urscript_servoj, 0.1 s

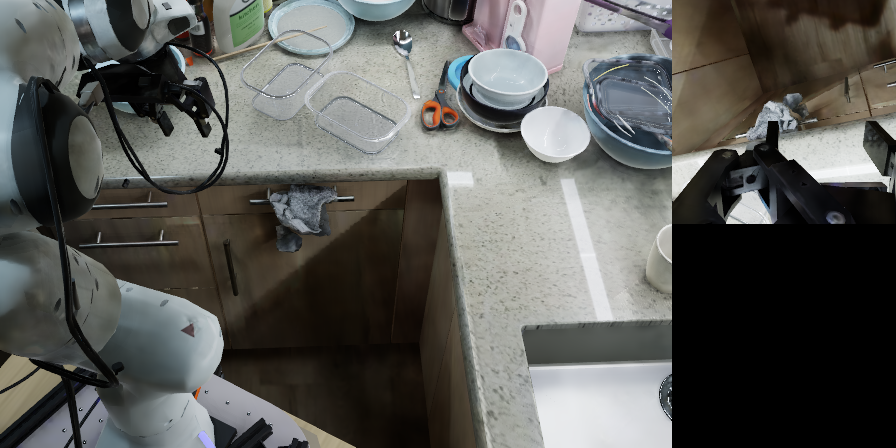R joints 9 -22 22 -144 -8 119 23, 369 162 226, 5 -26 -96, -18 95 -27, 64. Camera -286 -434 1137, 53 27 -81, 45 -89 0
servoj([0.1486, -0.3868, 0.3834, -2.5113, -0.1333, 2.0793, 0.3995])
rq_move(69)

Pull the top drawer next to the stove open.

servoj([0.1656, -0.3917, 0.4461, -2.6003, -0.2000, 2.1898, 0.4302])
rq_move(86)
